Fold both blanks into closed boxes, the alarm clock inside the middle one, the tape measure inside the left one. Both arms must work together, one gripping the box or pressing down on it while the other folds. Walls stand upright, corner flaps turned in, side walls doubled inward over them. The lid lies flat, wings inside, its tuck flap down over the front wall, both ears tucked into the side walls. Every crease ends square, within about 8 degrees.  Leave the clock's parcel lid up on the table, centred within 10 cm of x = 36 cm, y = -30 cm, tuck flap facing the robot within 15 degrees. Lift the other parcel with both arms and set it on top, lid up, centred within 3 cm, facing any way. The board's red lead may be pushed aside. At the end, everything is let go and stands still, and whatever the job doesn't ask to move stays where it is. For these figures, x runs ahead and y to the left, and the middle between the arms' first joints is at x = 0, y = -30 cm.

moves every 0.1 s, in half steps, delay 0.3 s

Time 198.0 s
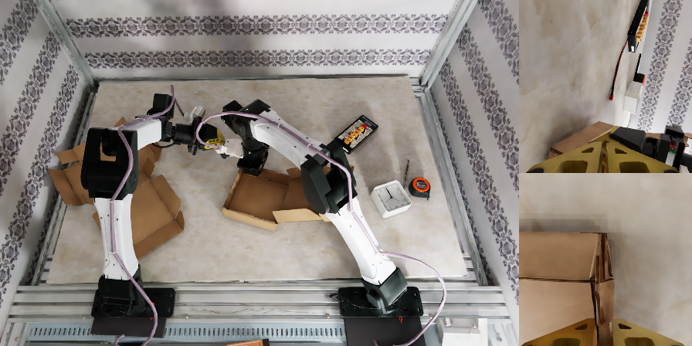C560 R491731385501600500523499597005 L469718408593535509534407511000

R475484462496438498495 L509460514515506490500
R478484461496440498495 L509460514515506490500
R479482459496440500495 L509460514515506490500
R481482456496440498495 L507466513514504491500
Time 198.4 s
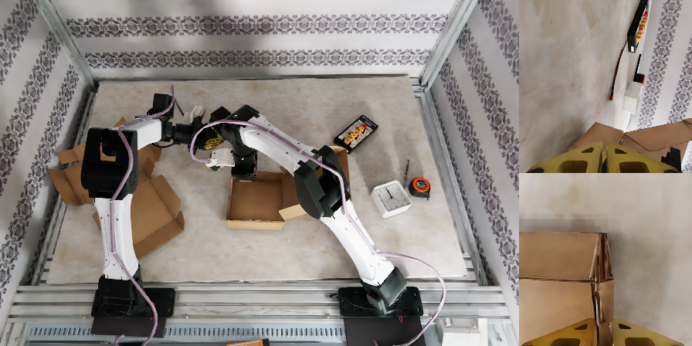C560 R485731381501600500495500600005 L469718408593535509534407511000

R482482457496438498495 L505476507510504494500
R483480455496438500495 L503486504506502497500
R489480458496438500495 L501490503
R490478463497438501495 L499494502
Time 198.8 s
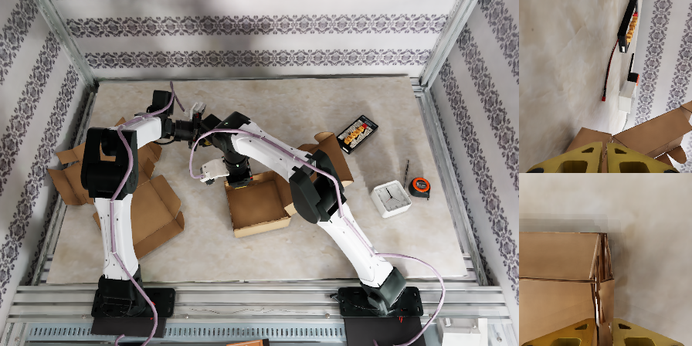C560 R480731376501600501469500595005 L470715409595531509531405506000

R489474465499440502495 L499496502
R486468467500438504495
R485466465500438504495
R486466458498436504495
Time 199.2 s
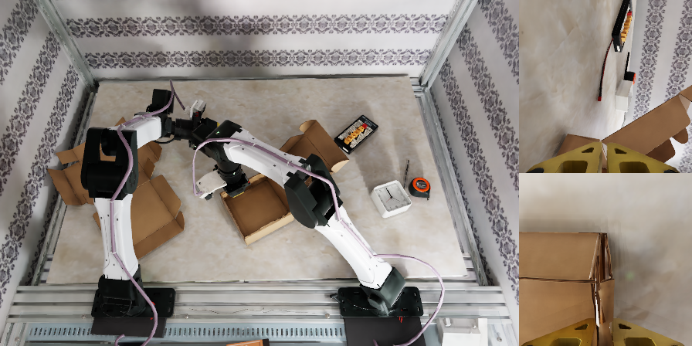C560 R478732371503600500447502585005 L470714409595530509530405505000

R489466453498436504495
R490466451498434504495 L497498501
R494466452497436505495
R495466454497438505495
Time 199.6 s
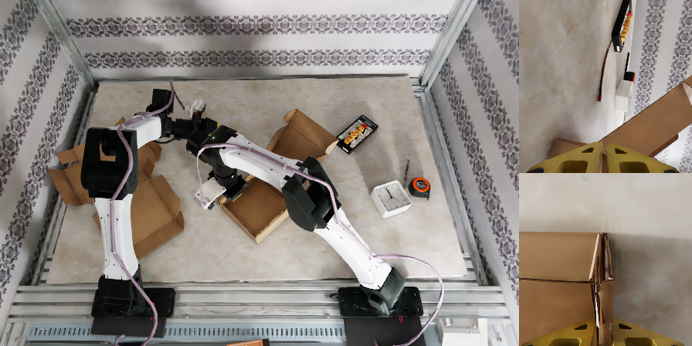C560 R476732368503600500427502568005 L470714409595530509530405505000

R499464456497440505495
R499464456497440505495
R499464456499440506495
R497464455498440508495
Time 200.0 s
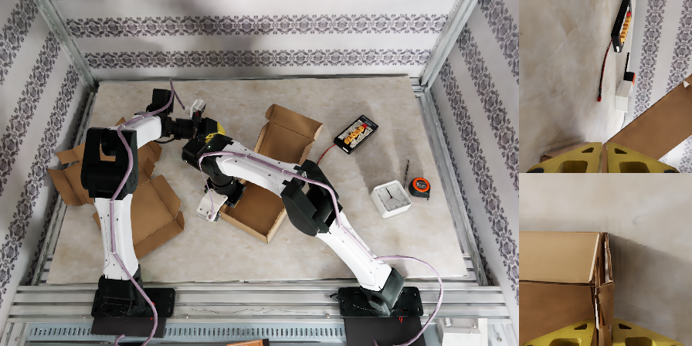C560 R475733362504600500411503546005 L470713409595530509530405504000

R496464466498458508495
R493464478498476508495
R493464487497488510495
R494464490497490510495
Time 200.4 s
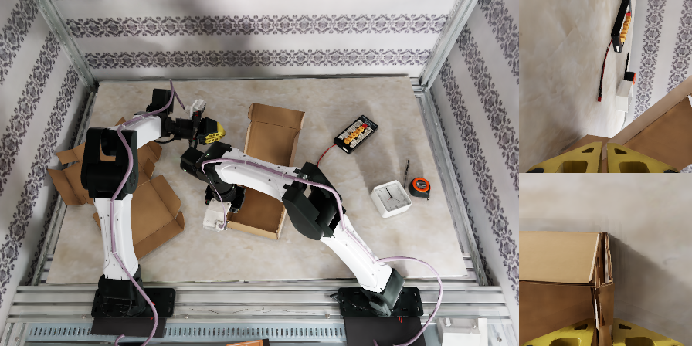C560 R476733357505600501402505521005 L470713409595530509530405504000

R494474490497492510495
R494480490497492510495
R495486488497492510495
R494486490496492507495
R494492490496492507495
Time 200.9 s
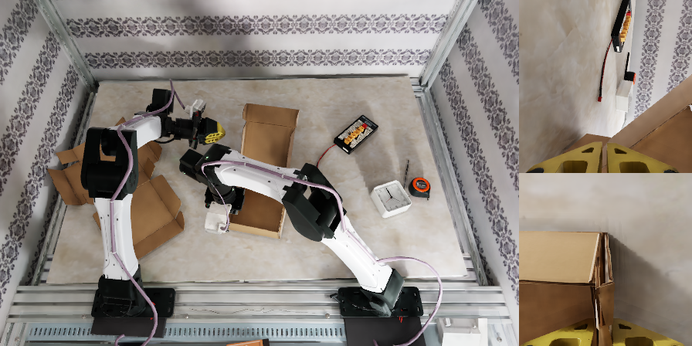C560 R476733357505600501402505519005 L470713409595530509530405504000

R494498490496492507495
R497504489496494507495
R497506489495494504495
R494504490495494504495
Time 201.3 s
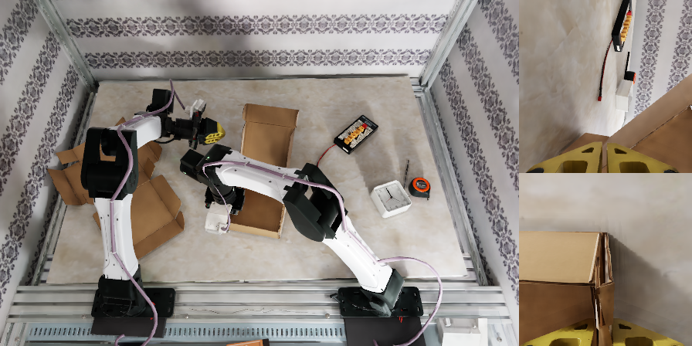C560 R475733357504600501402504519005 L470714409595530509530405504000

R494504490495494504495
R494504490495494504495
R494504490495494504495
R494504490495494504495
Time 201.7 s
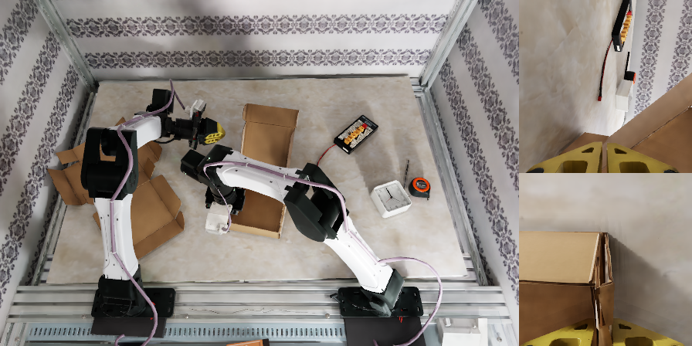C560 R475733356503600502402503518005 L470713409595530509530405504000

R494504490495494504495
R496504491495494504495
R494504490495494504495
R494504490495494504495
R494504490495494504495
R496504491495494504531
R494504490495494504531
R496502491495494504521
R497494494496494503500
R498494495
R502492496
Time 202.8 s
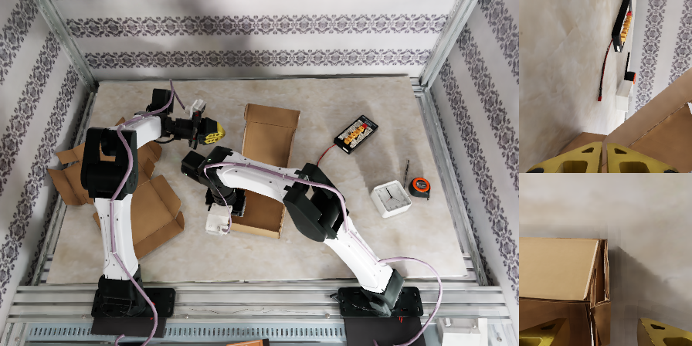C560 R475734356502600501402502517035 L470713409595530509530405504000

R502456501500500500500
R500418504501500503500
R503392506501510503500
R513384505500520500500
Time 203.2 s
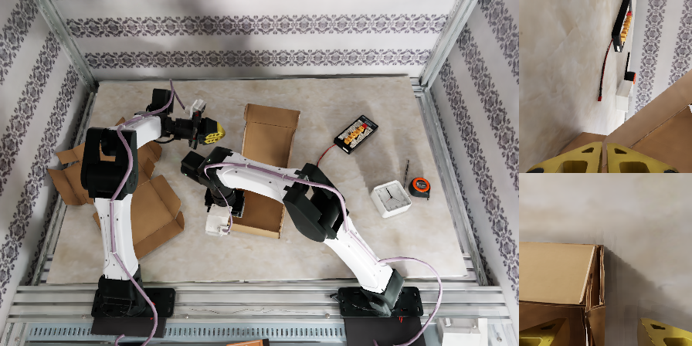C560 R474734355501600500401501515035 L470713409595530509530405504000

R530396500497538496500
R540406497497552494500
R548422491496554491540
R550428491496554491540
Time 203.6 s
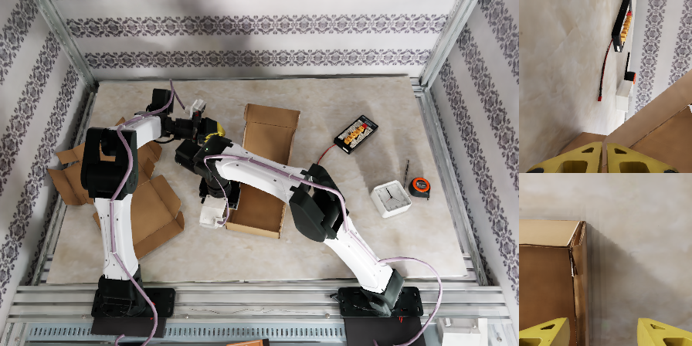C560 R472720357497600502402497519035 L470713409595530509530405504000

R556434496498556495538
R561434501501562498518
R566436508504566502509
R568440509504570502500
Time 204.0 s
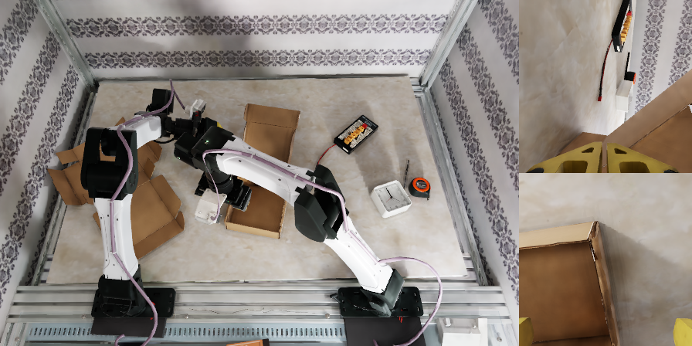C560 R475715354502600498408503538083 L470713409595530509530405504000

R565450510504570502500
R560456511505570503500
R560458511507570504500
R556456514508572506500
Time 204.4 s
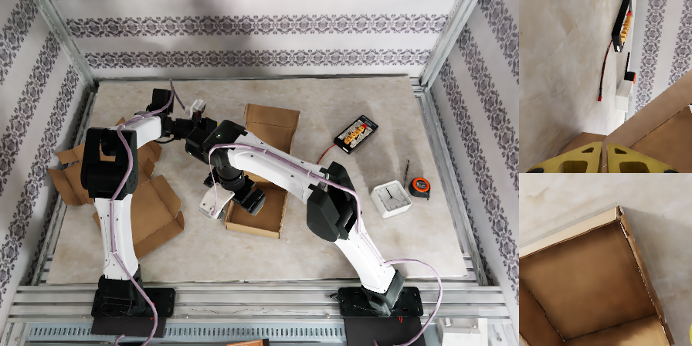C560 R483711354504600497420504559092 L470713409595530509530405504000

R555456516510572507500
R553456515510572507500
R554460513510572507500
R552462512511570506500
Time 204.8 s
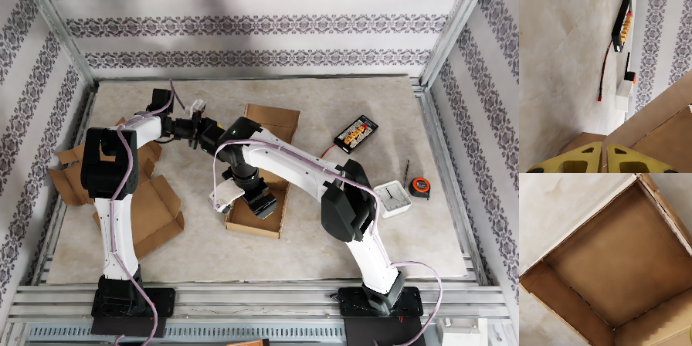C560 R492709353506600496440507580092 L470713409595530509530405504000

R554462513511570506500
R553464515511570506500
R553466515511570506500
R553468515511568506500
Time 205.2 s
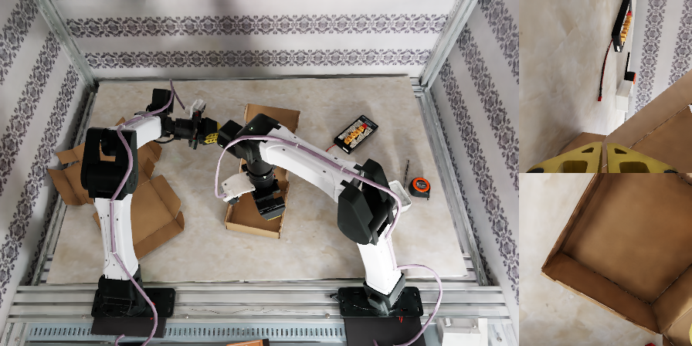C560 R501707353506600495467507594092 L470713409595530509530405504000

R553468515511566506500
R553470515511566506500
R553470515511566506500
R553472515511566506500
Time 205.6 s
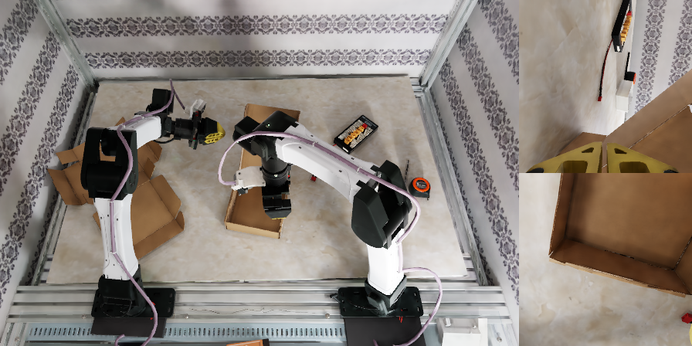C560 R508706353505600495495506600092 L470713409595530509530405504000

R553474515511564506500
R553476515512564504500
R553476515512564504500
R553478515512564504500
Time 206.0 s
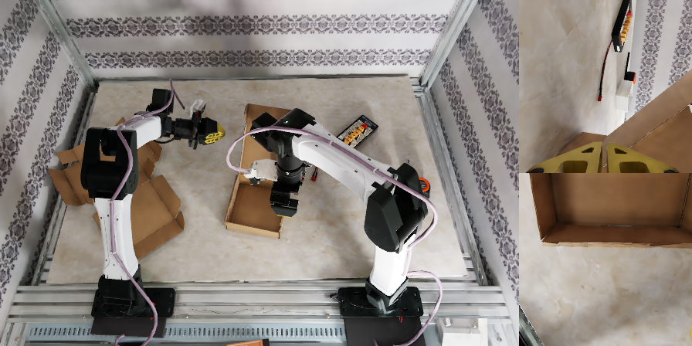C560 R517705354505600494526505596092 L470713409595530509530405504000

R555478516512564504500
R557480517512564504500
R557480517512564502500
R555480516512564502500
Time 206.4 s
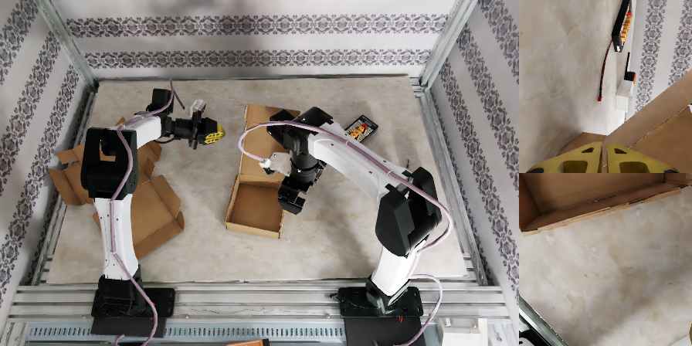C560 R525704354504600493551504586092 L470713409595530509530405504000

R555480516512564502500
R557482517512564502500
R558484515511564501500
R558484515511564501500
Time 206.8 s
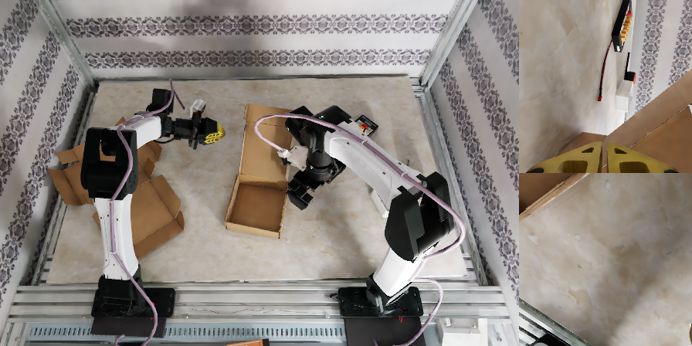C560 R533704355503600493572502569092 L470713409595530509530405504000

R556486514512562499500
R556486514512562499500
R556486514512562499500
R558486515512564499500
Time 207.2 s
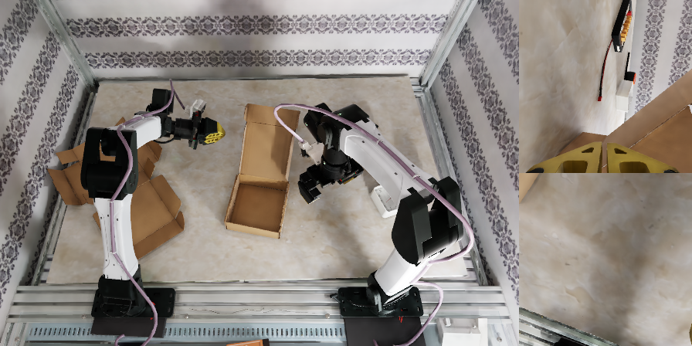C560 R541705357502600493589501546092 L470713409595530509530405504000

R558488515512564499500
R558490515513562498500
R556492514513562498500
R556492514513562498500
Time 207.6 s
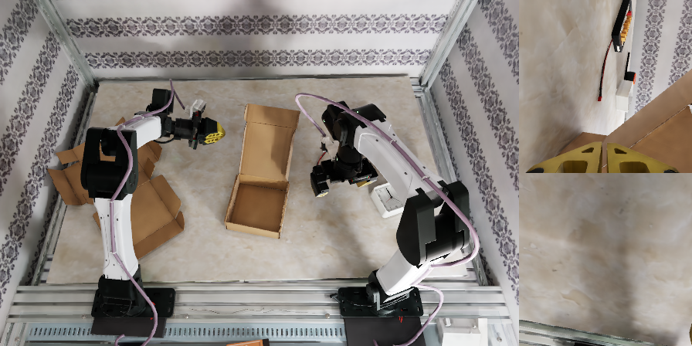C560 R547705358501600492597501524092 L470713409595530509530405504000

R558492515513562498500
R558492515513562498500
R558494515512562495500
R558496515512562495500
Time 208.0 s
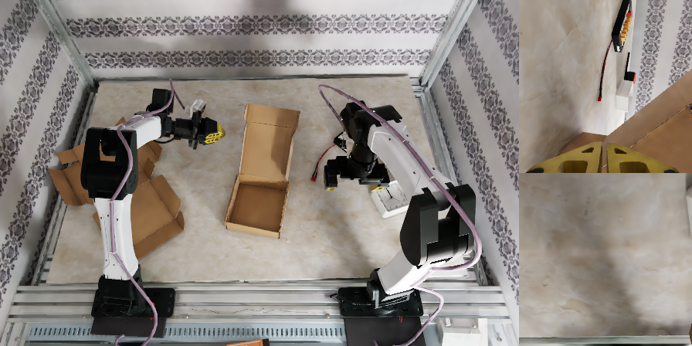C560 R555707359500600492600500497092 L470713409595530509530405504000

R558498515512562495500
R560500514510562494500
R560502514510562494500
R560504514508562493500
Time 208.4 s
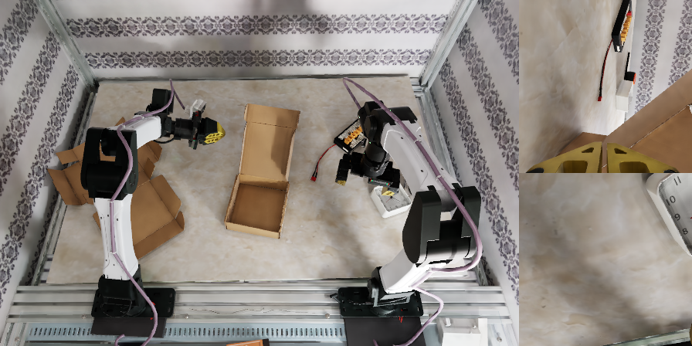C560 R562708360499600493596499471092 L470713409595530509530405504000

R560506514507564495500
R560506514506564494500
R559510513506562494500
R557512512504560493500
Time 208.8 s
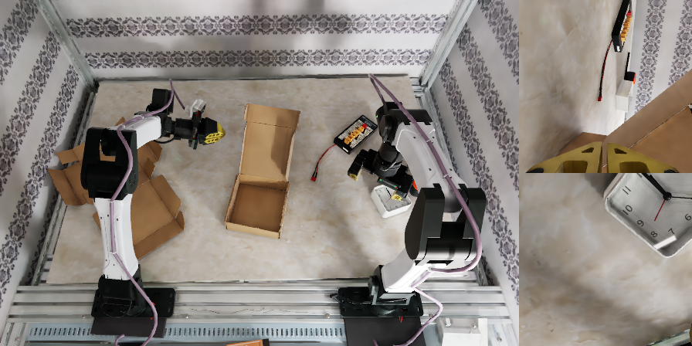C560 R570710362498600494584498446092 L470713409595530509530405504000

R557512512503556495500
R554510513503552495500
R546508511503544495500
R539504512504538493500
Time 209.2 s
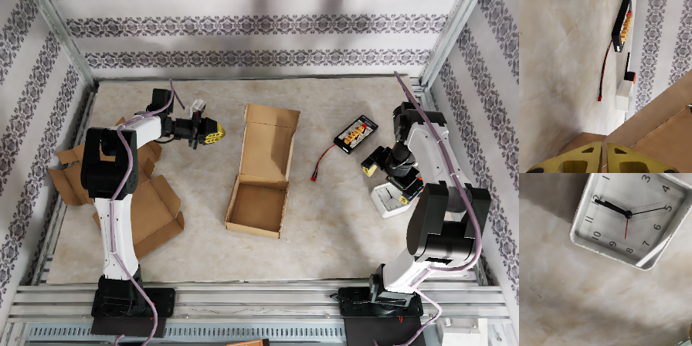C560 R578712364498600496565498424092 L470713409595530509530405504000

R535500512504532493500
R535500512504530493500
R537498511504530493500
R538498514506530494500
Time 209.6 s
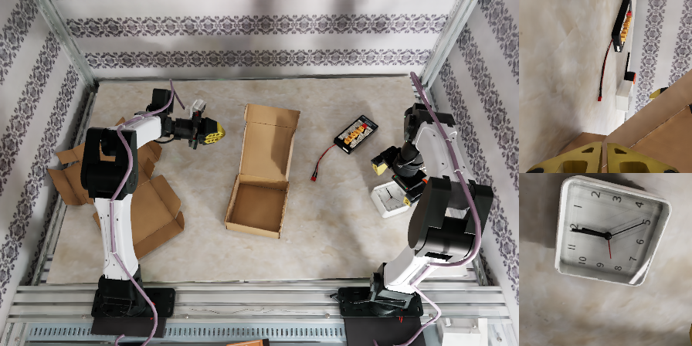C560 R582713364497600496553498415092 L470713409595530509530405504000

R534496513506524494500
R524492511506516494500
R516490508506508494500
R516490508506506494500
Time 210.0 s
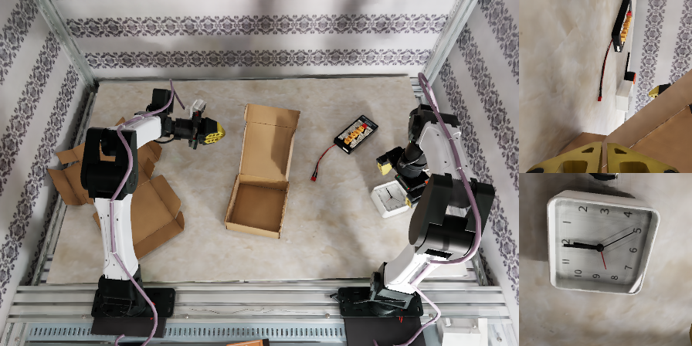C560 R585714364497600495545497411092 L470713409595530509530405504000

R516490508506506494500
R516490508506506494500
R516490508506506494500
R516490508506506494500
R514490508506506494500
R512490507506506494500
R511490506503506495500
